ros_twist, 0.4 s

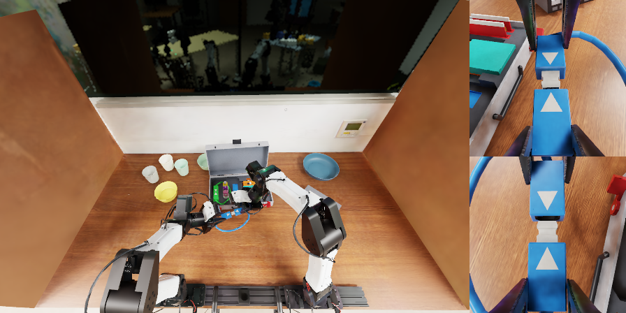R 294 6 135, -17 49 -85, 95 32 0, 24. L 265 92 120, 29 -86 -42, -95 -32 -2, 24. Camera -75 20 878, 68 2 -74, 1 -100 -2

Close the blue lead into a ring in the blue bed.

right_twist: {linear: {x: 0.000, y: 0.000, z: 0.000}, angular: {x: 0.00, y: 0.00, z: 0.00}}
right_gripper: {position: 0.000}
left_twist: {linear: {x: 0.004, y: -0.011, z: -0.001}, angular: {x: -0.03, y: 0.03, z: -0.01}}
left_gripper: {position: 0.000}
